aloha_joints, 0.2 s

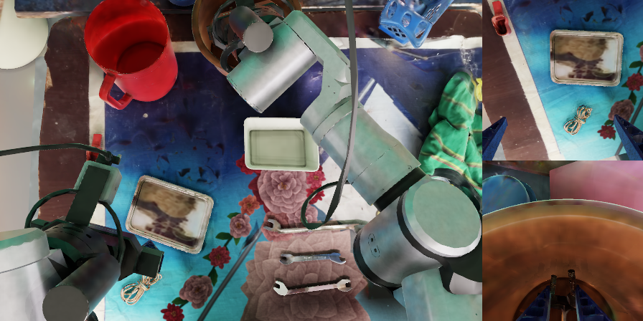R joints -76 -19 59 -38 -50 44 -60, 640 -69 69, 62 14 -77, 23 -97 1, 24. L joints -54 54 -36 -139 72 109 26, 278 142 186, 19 -6 -98, -33 -94 0, 103. Camera 302 -20 848, 10 -4 -99, -8 -100 4
[-0.937, 0.948, -0.624, -2.419, 1.252, 1.895, 0.446, 1.00, -1.333, -0.327, 1.034, -0.663, -0.876, 0.765, -1.054, 0.23]

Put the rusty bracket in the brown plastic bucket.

[-0.924, 0.955, -0.628, -2.386, 1.228, 1.873, 0.491, 1.00, -1.335, -0.326, 1.028, -0.653, -0.892, 0.763, -1.070, 0.35]
